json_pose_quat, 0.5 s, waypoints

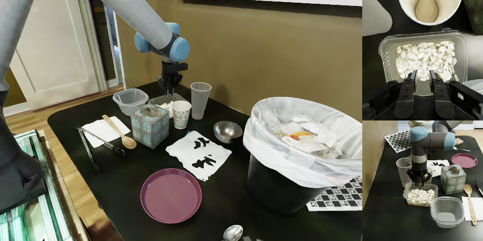R 639 168 125, 0 1 -100, -99 14 0, 21. Camera 133 -492 528, 55 61 -57, 76 -64 5
{"arm": {"position": [0.639, 0.168, 0.125], "rotation": [0.001, -0.655, 0.756, 0.004], "gripper": 0.021}}

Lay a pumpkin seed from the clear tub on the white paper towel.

{"arm": {"position": [0.634, 0.169, 0.060], "rotation": [-0.002, -0.655, 0.756, 0.001]}}
